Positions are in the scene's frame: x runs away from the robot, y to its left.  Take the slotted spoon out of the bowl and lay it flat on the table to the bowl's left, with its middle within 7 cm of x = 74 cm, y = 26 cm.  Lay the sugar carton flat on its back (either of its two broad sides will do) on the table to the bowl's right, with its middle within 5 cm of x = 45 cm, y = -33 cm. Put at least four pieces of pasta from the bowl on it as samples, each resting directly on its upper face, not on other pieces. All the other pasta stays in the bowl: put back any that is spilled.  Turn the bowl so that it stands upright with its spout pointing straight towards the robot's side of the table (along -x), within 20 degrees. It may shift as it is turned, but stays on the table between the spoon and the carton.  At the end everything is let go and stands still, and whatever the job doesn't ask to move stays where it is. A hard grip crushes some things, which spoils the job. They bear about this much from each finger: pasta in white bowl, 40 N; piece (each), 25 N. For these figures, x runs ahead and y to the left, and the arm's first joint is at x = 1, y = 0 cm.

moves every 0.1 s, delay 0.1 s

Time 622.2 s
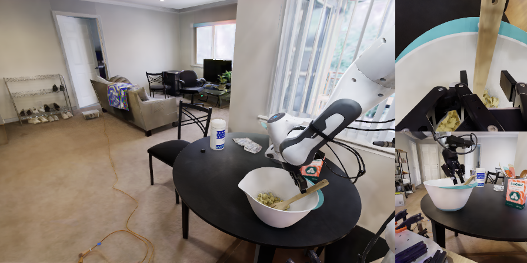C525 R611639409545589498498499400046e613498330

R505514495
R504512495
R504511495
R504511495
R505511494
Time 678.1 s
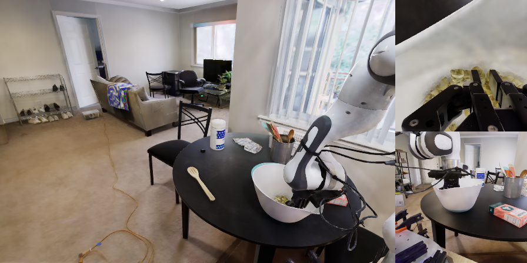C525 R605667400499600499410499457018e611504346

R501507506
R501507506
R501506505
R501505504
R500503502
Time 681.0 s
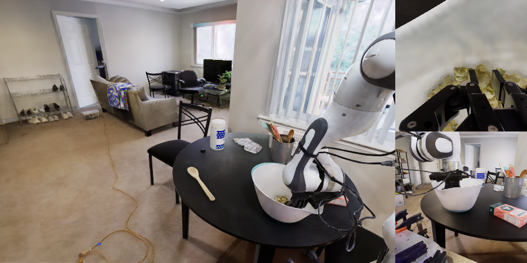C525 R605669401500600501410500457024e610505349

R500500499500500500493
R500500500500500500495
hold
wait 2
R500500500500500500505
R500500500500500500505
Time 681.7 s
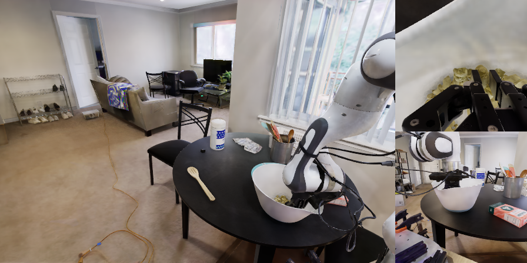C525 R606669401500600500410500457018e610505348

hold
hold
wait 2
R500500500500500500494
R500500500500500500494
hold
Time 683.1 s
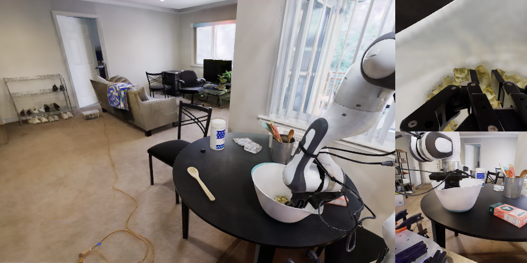C525 R606669401500600500410500457022e610505348

hold
hold
R500500500500500500493
R500500500500500500493
R500500500500500500495
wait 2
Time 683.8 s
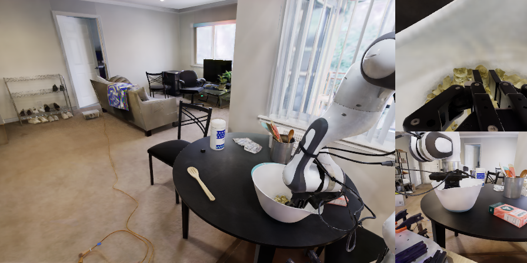C525 R606669401500600500410500457015e610505348

hold
R500500500500500500505
R500500500500500500505
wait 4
R500500500500500500494
R500500500500500500494
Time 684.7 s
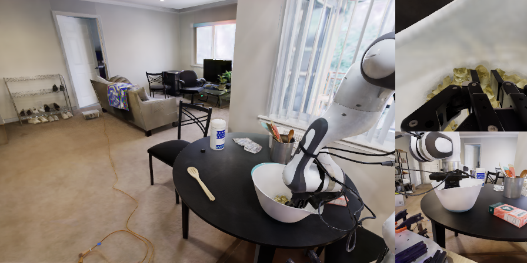C525 R606669401500600500410500457019e610505348

hold
hold
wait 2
R500500500500500500506
R500500500500500500506
hold
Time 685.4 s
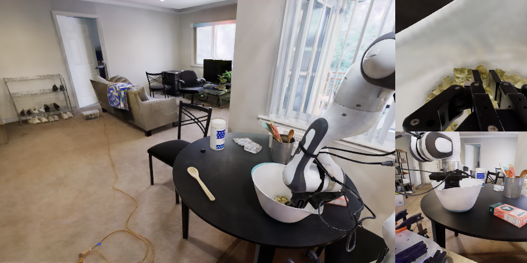C525 R606669401500600500410500457020e610505348

hold
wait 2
R500500500500500500493
R500500500500500500493
R500500500500500500495
hold
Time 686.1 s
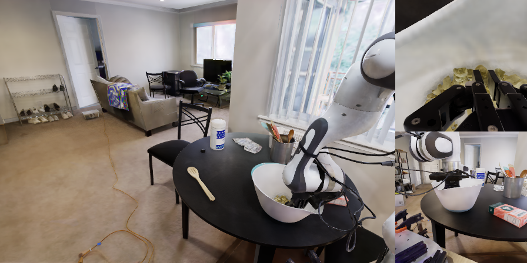C525 R606669401500600500410500457013e610505348

hold
hold
R500500500500500500505
R500500500500500500505
hold
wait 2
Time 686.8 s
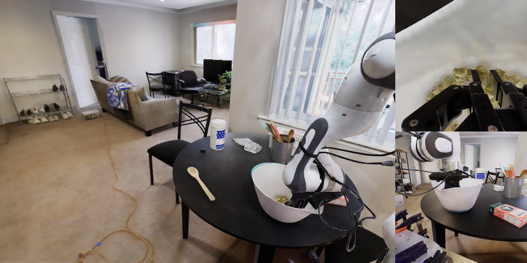C525 R606669401500600500410500457018e610505348

hold
R500500500500500500494
R500500500500500500494
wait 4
R500488501
R499475501
R496460508
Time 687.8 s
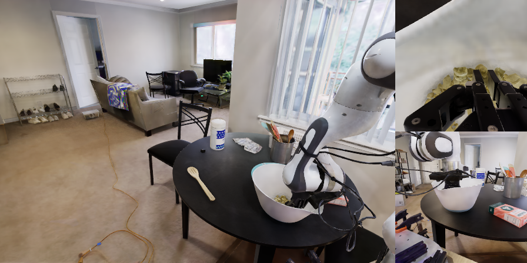C525 R606667402500600501410500456013e611504345

R493449514
R487439523
R484433531
R484431535
R485433537
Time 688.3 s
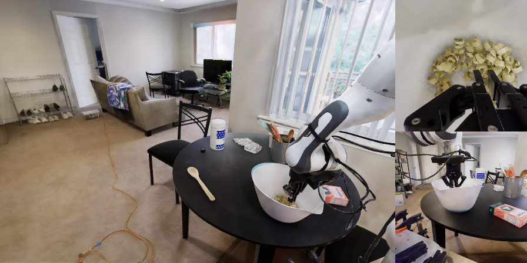C525 R601646410498600501411499455013e615498331

R488442533
R490451530
R493465523499502497500
R494475519498502497500
R497487513498501497500
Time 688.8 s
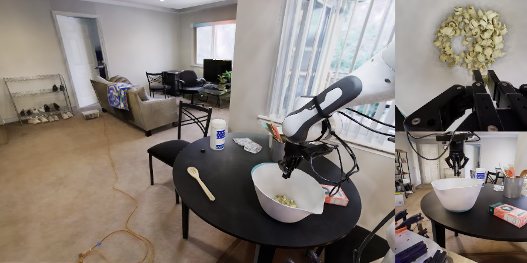C525 R597627419497600501410498455013e618496322

R498495509499501497500
R500500506499501497500
R500502504499501497500
R500502504499501497500
R500502504499501497500
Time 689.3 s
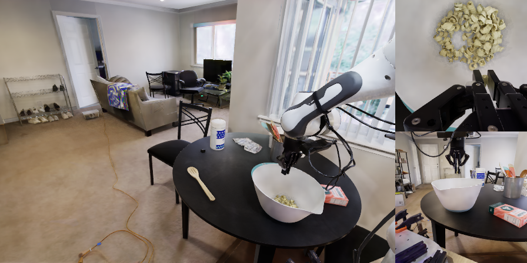C525 R596626420498600501411498455013e618496322

R500502504499502497500
R500502505
R501502504
R501502503
R501502502
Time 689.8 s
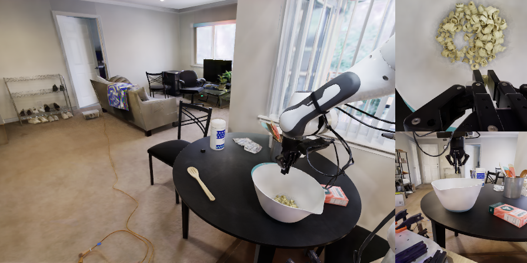C525 R596626421500600501410500457013e617496323

hold
hold
hold
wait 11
R514499501
R527499503500501501500
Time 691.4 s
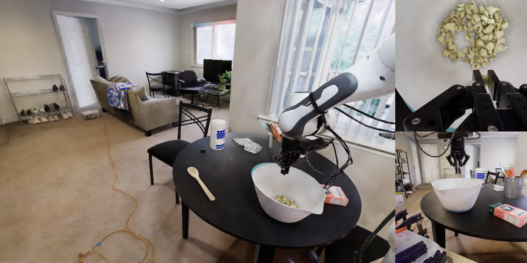C525 R597626422500600500410500457013e618497324

R540499505500502501500
R548500506500502501500
R551500507500502500500
R536500505
R535500506500501500500
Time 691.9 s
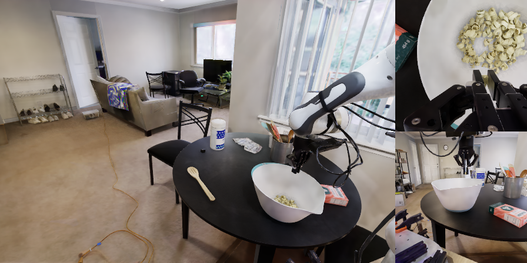C525 R613626424500600500407500462013e620497324

R536500507
R544501508500501500500
R537501507
R539503508499501500500
R540504509
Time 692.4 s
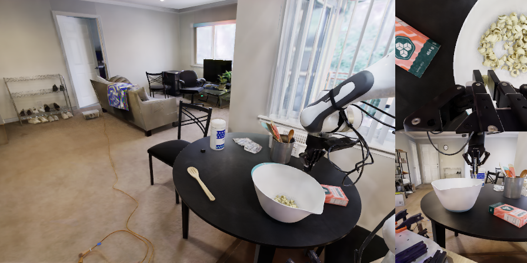C525 R626625425500600501406500465013e622497324

R546505511499501500500
R537506509
R538506510498501500500
R539507510498501501500
R544507512499502501500
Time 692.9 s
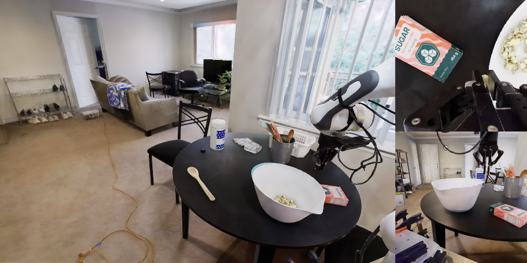C525 R640625427501600501405501468013e623497327

R535507510
R534512510
R534517511499501502500
R539521513499502502500
R532519512
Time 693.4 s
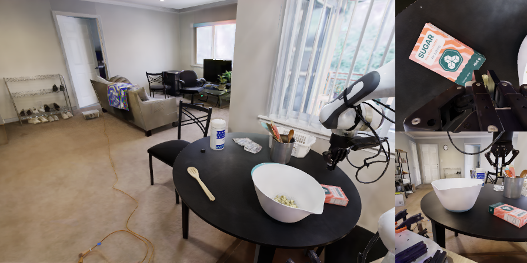C525 R654627429501600500404501471013e624499333

R531526513
R530533514
R533539514
R527534513
R526538512
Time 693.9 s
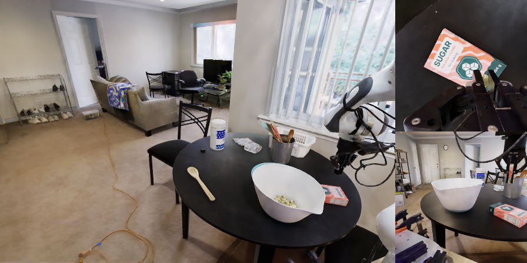C525 R665636430501600499404500473013e625502342

R524542513
R524547513
R524550513
R523548512
R520543512
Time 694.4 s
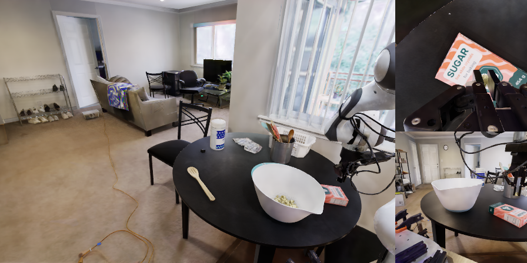C525 R673649432501600498404500472013e626508353

R514531511
R510527510
R507524510503500501500
R506523509503501502500
R506523507503501502500
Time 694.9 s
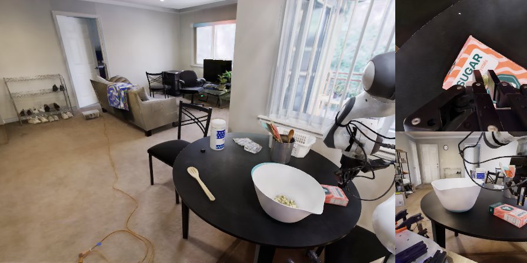C525 R676657433501600498404500472013e628513360

R506519506
R506518506
R504518506
R503519506
R503520506
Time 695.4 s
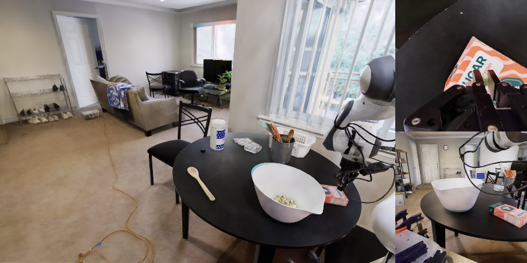C525 R676660433501600498404500473013e629515363

R503518506
R504514505
R504512505
R503510505
R503509505
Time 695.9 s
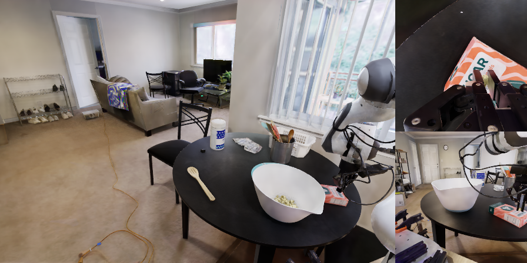C525 R677662433501600498404500473013e629516364

R503509505
R503509504
R503507502
R501504502
hold
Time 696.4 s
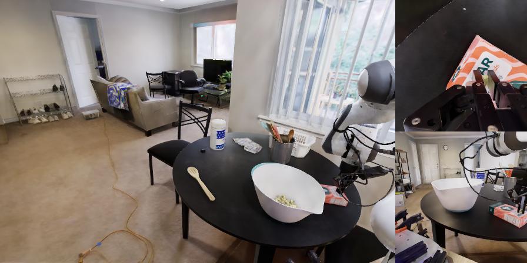C525 R678665434499600500404499473013e630518366

R499498501
R499498500
R499498499
R499498499
R499498499
R499498499
R499498499
R499498499
R499498499
R499498499
R499498499
R499498499
R499498499
R499499498
R499499498
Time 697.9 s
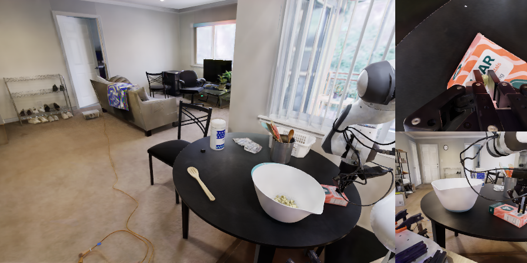C525 R678665435499600501404500473013e631518366

R499500498
R499500498
R499500498499500500510
R499500497499500500510
R499500497499500500508
R500499498
